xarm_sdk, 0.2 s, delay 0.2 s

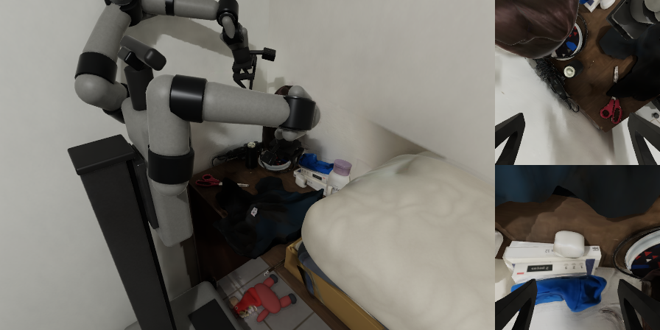R 472 -8 147, 33 2 -94, -12 99 -2, 68. L 399 146 414, 30 -2 -95, -66 -73 -19, 89. Camera -196 -680 763, 48 67 -56, 82 -58 0
right.set_servo_cartesian([472.4, -7.7, 146.9, -178.5, 19.2, -172.3])
right.set_gripper_position(644)
left.set_servo_cartesian([399.0, 146.1, 414.0, -168.6, -13.6, -44.7])
left.set_gripper_position(842)

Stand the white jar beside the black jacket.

right.set_servo_cartesian([501.8, -13.6, 108.1, -179.7, 22.8, -177.8])
right.set_gripper_position(658)
